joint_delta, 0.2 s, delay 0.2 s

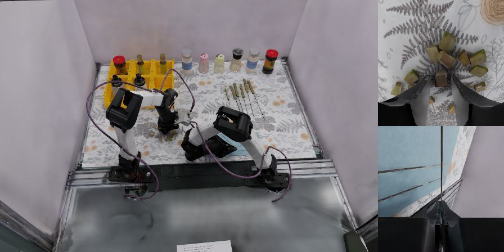R joints 76 124 70 -88 44 61, 135 -156 46, 54 -72 -43, 27 -34 90, 1. L joints -28 94 54 -43 13 64, 243 167 16, -1 -25 -97, -100 4 0, 28. Camera -593 17 1155, 61 3 -79, 4 -100 0

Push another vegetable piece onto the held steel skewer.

R500500500500500500499 L500500500500500499493
